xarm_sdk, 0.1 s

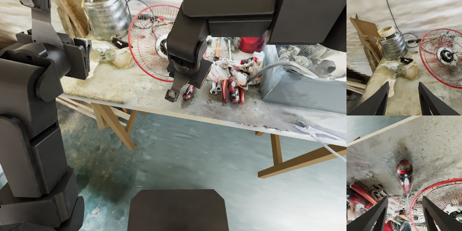R 548 -31 69, 27 -17 -95, 51 86 -1, 52. L 532 237 218, 96 -4 -27, -10 -97 -22, 44. Base. Camera 216 26 432, 50 0 -87, -1 -100 0
right.set_servo_cartesian([547.7, -30.7, 68.7, -179.5, 18.3, 149.5])
right.set_gripper_position(438)
left.set_servo_cartesian([532.2, 237.5, 217.6, -141.0, -69.5, -42.9])
left.set_gripper_position(377)
base.move(0.0, 0.0, 0.0)

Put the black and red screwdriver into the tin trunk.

right.set_servo_cartesian([544.9, -26.6, 42.8, -179.8, 20.2, 153.2])
right.set_gripper_position(445)
left.set_servo_cartesian([532.4, 237.8, 217.6, -141.1, -69.5, -42.8])
left.set_gripper_position(386)
